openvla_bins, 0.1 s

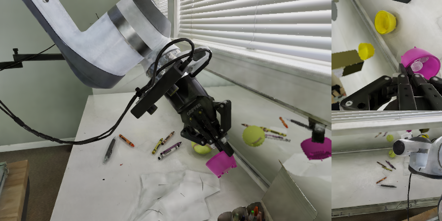R 119 78 423, 57 81 -13, -59 52 62, 4. Camera 344, 0 -93 -37

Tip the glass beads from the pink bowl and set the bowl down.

133 131 120 128 128 128 1
